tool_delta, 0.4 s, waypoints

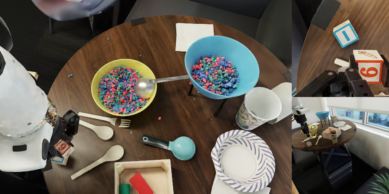R -187 579 159, 3 100 -1, 64 -1 77, 29. Camera 668, 0 89 45, 100 0 0

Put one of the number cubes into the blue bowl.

R441642414489492502471
